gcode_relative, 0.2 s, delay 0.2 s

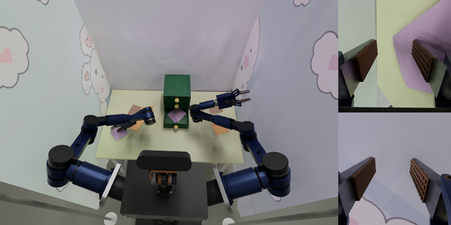R 526 -457 342, 12 -95 27, -45 -30 -84, 46. L 426 400 34, -12 76 -64, 11 -63 -77, 45. Camera -187 -29 1282, 52 3 -85, 4 -100 -1

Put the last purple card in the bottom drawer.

T1 G91 G1 X0.0 Y0.0 Z0.0 A0.0 B0.0 C0.0 S45.1
T2 G91 G1 X-10.2 Y-5.2 Z0.1 A0.0 B-0.1 C0.9 S45.2
